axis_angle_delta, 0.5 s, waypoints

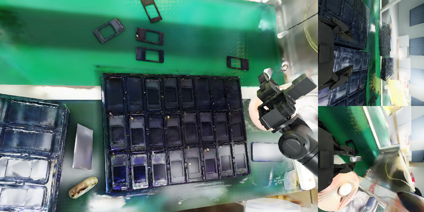R 312 -654 129, 42 -70 -58, -86 -52 1, 22. L 482 448 219, 76 -30 -58, -37 -93 -1, 92. Camera 341 80 845, 3 -37 -93, -37 -87 33

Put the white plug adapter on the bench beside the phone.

right position: -18.9 6.4 -0.6; rotation: 0.00 -0.01 -1.00 24.5; gripper: 0.4
